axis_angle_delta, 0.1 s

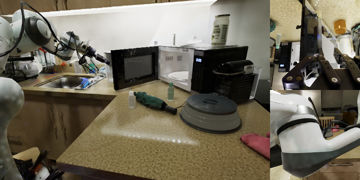R 695 451 203, 67 -48 -57, 58 82 -1, 31. Camera 79 -511 387, 63 70 -33, 73 -68 -4

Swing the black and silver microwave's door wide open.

position: -1.1 -0.6 0.2; rotation: 0.20 0.00 -0.98 2.0; gripper: 3.1
